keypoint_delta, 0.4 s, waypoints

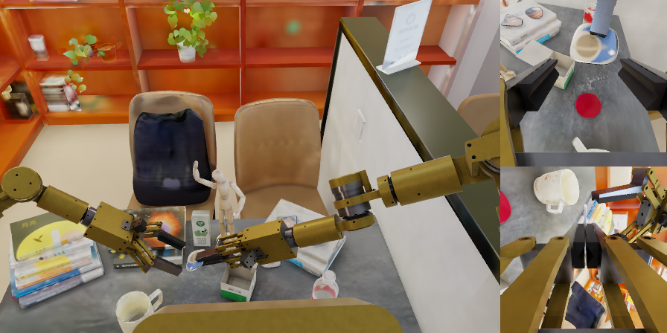R -99 756 548, -85 52 14, -50 -86 12, 1. L -158 771 559, 82 57 -5, 5 -16 -99, 71. Camera 1014, 1 65 76, 100 -1 0

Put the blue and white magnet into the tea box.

R521532555545535538549547548 L499500500501500505501498496
